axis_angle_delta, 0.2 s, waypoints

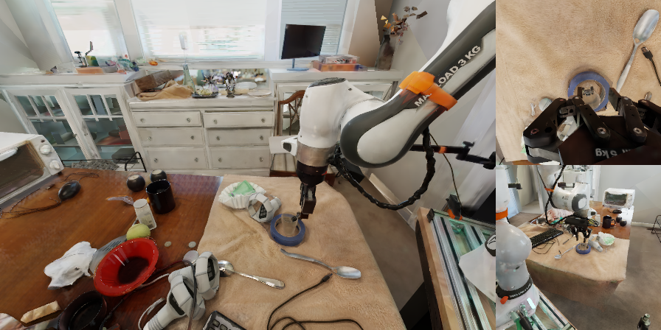R 464 87 113, 0 1 -100, -34 94 1, 49. Camera 386 529 525, 44 -73 -53, -86 -51 -1

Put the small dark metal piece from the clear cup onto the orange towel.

position: 0.6 -0.6 -0.4; rotation: -0.35 -0.62 0.70 1.1; gripper: 4.9
